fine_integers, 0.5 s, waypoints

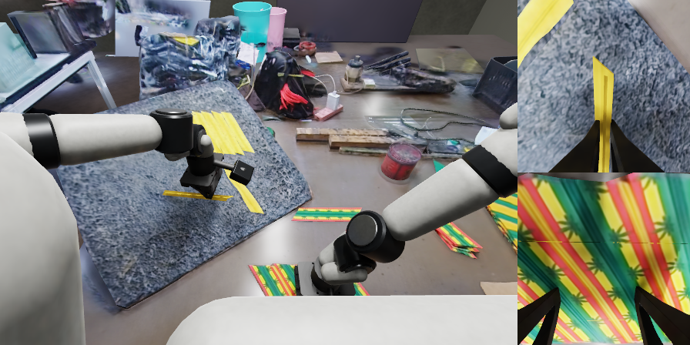R 265 -69 13, 2 0 -100, 0 100 0, 63. L 457 178 124, 0 -1 -100, -98 21 0, 8. Base. Camera 62 59 597, 70 0 -71, 0 -100 0
26467,-6924,1339,-60,31232,-8,6295,45728,17848,12362,19693,-24386,74,802,0,0,0

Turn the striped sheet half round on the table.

26049,-7536,975,-6087,30699,-156,6366,45710,17832,12336,19690,-24383,73,148,-6,0,5
